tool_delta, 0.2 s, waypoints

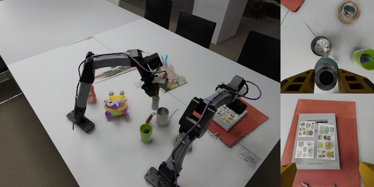R 504 760 719, 52 75 40, 60 0 -80, 83. L 87 725 765, 43 88 -20, -38 -2 -93, 26. Camera 956, 0 69 73, 100 0 0

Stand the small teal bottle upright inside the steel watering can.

R500500500500500500499 L513491501504502497489
